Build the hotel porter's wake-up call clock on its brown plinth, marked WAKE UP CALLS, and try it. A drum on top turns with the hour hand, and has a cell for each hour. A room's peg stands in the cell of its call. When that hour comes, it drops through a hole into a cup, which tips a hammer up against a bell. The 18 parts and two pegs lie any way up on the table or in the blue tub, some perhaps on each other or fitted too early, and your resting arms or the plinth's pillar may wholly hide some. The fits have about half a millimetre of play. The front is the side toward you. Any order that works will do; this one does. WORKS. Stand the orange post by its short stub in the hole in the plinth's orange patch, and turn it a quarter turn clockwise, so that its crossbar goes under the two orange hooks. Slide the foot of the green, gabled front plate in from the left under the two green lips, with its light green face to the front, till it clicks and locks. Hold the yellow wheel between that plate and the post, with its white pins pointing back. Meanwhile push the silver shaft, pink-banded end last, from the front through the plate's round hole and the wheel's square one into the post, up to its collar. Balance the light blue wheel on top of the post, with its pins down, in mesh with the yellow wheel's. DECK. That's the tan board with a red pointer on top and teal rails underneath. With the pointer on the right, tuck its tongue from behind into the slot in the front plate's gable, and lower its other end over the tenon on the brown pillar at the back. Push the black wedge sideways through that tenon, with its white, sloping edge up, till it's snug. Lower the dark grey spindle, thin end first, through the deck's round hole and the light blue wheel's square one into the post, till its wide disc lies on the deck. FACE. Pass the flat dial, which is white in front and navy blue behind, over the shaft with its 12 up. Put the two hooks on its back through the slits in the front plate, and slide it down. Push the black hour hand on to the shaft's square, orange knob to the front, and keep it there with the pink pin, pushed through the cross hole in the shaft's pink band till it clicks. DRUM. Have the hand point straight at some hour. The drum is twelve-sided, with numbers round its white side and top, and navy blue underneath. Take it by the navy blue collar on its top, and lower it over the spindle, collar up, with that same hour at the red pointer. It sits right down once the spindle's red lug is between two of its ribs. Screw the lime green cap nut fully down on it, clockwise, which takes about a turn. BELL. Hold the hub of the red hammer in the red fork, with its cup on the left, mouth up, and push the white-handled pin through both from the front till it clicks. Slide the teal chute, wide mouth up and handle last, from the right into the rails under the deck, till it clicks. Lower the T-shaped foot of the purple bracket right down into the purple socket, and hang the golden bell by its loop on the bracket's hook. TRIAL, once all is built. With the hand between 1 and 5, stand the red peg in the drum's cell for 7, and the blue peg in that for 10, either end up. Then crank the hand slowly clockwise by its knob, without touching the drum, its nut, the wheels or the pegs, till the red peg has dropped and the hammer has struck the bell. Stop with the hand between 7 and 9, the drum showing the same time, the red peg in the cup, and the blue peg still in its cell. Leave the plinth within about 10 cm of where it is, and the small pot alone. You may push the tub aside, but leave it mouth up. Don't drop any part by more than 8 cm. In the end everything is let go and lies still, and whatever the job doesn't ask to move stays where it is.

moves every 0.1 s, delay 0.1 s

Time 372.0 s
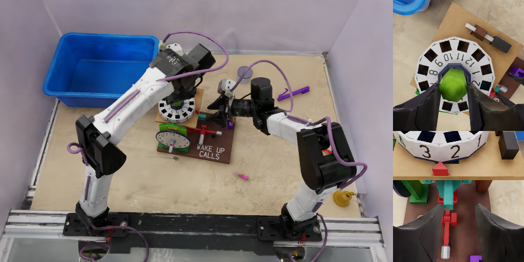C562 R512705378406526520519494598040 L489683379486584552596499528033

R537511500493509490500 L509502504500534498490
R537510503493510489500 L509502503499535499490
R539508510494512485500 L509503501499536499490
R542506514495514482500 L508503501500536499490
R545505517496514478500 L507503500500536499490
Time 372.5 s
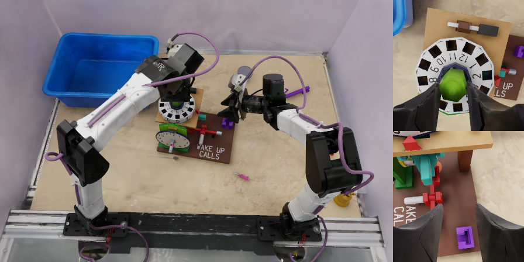C562 R523705384412535532531493595040 L490683378505585553600499493033

R548507517496513474500 L507503499500537500490
R551510515496511471500 L507503498500537500490
R552514512495509468500 L506504497500537500490
R554523508493506465500 L506504496499537500490
R555529505491504462500 L506504495499537500490
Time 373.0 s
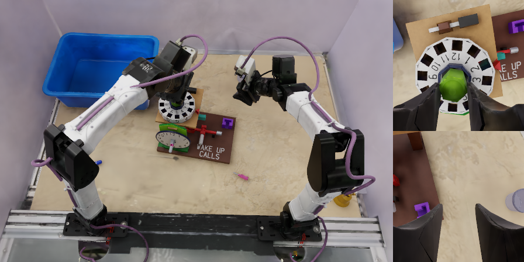C562 R538697397430553548542475588040 L490683377524585547590499456033

R556530502489501460500 L505504495499537500490
R557528499489498458500 L505505494500537500490
R557525497488495458500 L504505493500537500490
R558523494487492458500 L504505492500537500490
R557522492485490458500 L503505492499537500490
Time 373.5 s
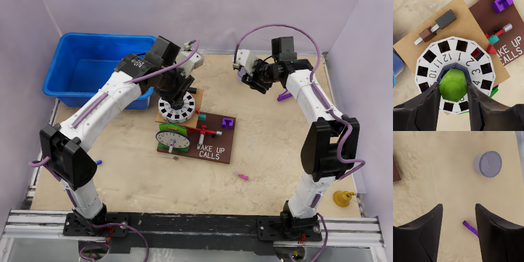C562 R551698406456575550532460586040 L490683375539585536569499428033

R557521490484489458500 L502505492498537500490
R556520488482487459500 L502506491497537500490
R555519487481486460500 L501506490497536500490
R553519488480485462500 L500506490497536501490
R552519488479486464500 L499506490497535501490
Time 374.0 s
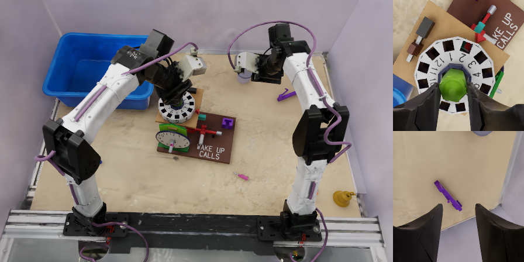C562 R567698413489589543503457590040 L489683374550585518536499407033

R550521487478486467500 L499506490497533501490
R548522487478487470500 L498505491498530500490
R545525487478488474500 L498505492498525500490
R543527487478489477500 L498505494498521499490
R537530487479490481500 L499505496498515499490
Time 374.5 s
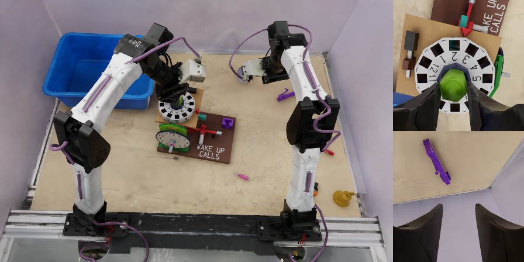C562 R580702417515593533478471593040 L488684374552586500502499400033

R533533487479490484500 L499504498498511499490
R527536486480491488500 L499504498498507500490
R523538487481491490500 L499504498497504500490
R520539488483492493500 L499504498497503499490
R518539491485492494500 L499504498498502499490
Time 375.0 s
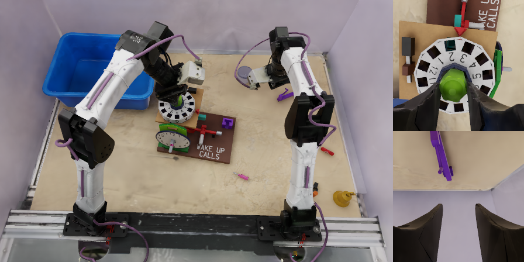C562 R589711420526594524466486593040 L488684373552586494490499400033

R517540491487494495500 L499504498498502499490
R516542489488496496500 L499504498
R515541484488498497500 L499504499
R513538481488499497500 L499504499
R511529480489499497500 L500504498
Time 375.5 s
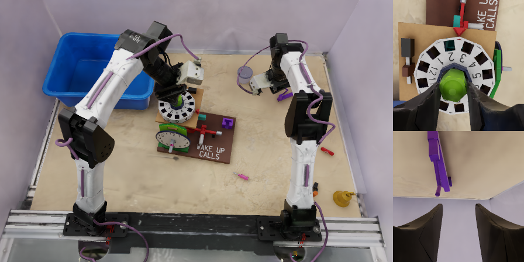C562 R592720422528594521460491591040 L487684373553585493488499401033

R510523481489499497500 L500504499
R509518481489499497500 L500504499
R509516480489499498500 L499503499
R509516479489499498500 L500503499
R509516479489499498500 L500503499
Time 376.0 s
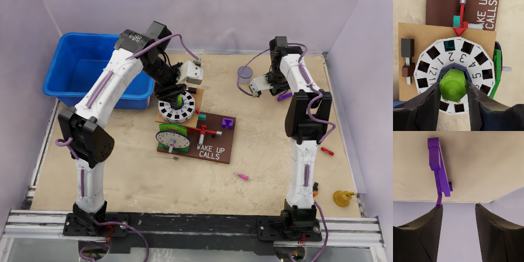C562 R593724422528594521460491591040 L487684373553584493488499401033

R508515480489499498500 L500503500
R506510485492500498500 L500503500
R503506489494500499500 L500503500
R500504492496500499500 L500503500
R499503495 L500503500
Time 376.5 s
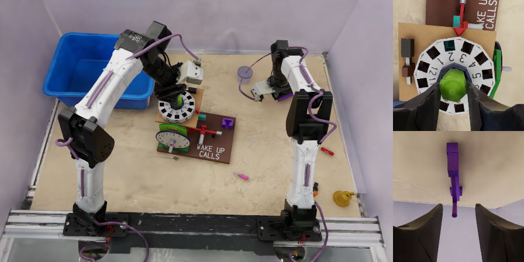C562 R595727419529594515460498591040 L487684373553584493488499401033

R499502498 L500503500
L500503500
L500503500
R499499502 L500503500
R499498502 L500503500
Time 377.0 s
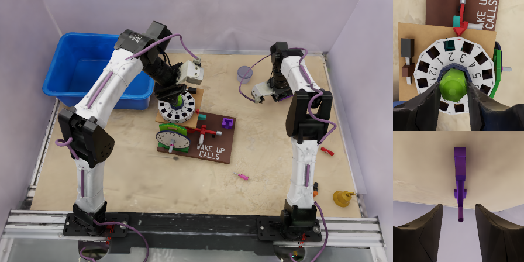C562 R595728417530595512460501591040 L487684373553584493488499401033

R500498502 L500503500
R499498502 L500503500
R500498502 L500503500
R500498502 L500503500
R500498502 L500503500
R500501502 L500502500499500501538
R500504502 L500501500500500500538
R501507503 L500500500500500500533
R502510503500500500500 L501490502504500498500
R502513503 L502482502506500497500
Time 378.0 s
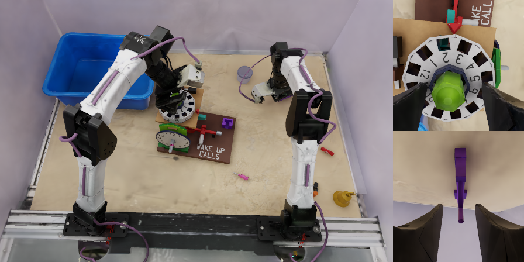C562 R595728417530595512460501591040 L487689373550586487488492401070

R502515503 L502482502506500497500
R503514505 L503481505507496496500
R504513505 L504480508507491495500
R505514504 L506479510508483493500
R506515503 L507477511508476492500
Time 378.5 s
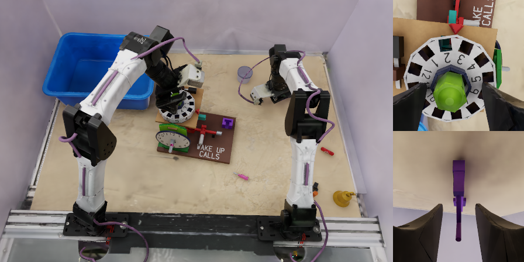C562 R595732417530595511460502591040 L487689373550586488489492401070

R506514503 L506475512508467491500
R505513503 L504473515508461490500
R504511503 L504473516509456489500
R504510502 L505471516510453488500
R504509502 L506470516512452487500
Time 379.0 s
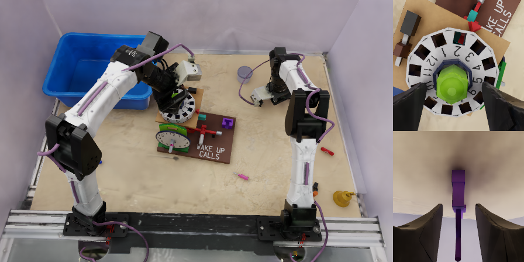C562 R596736418530595511460502592040 L486689373553585509528494404070

R504509501 L506470517513451487500
R504509501 L504470518514450487500
R504509501 L502470518515449488500
R503508501 L499472516515449488500
R503507501 L497473515516449489500
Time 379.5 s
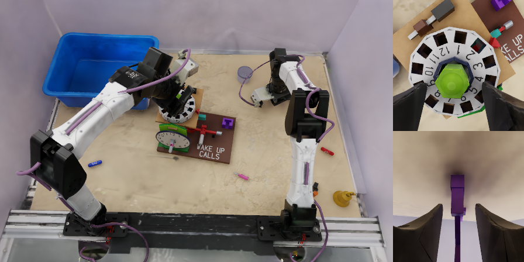C562 R597737418530595511460502591040 L487688373543582537568498426070

R503506500 L496474513516449489500
R503505500 L495474512517449490500
R503505500 L494476510516449491500
R502503500 L492480508515449493500
R501502501 L491483507512451495500
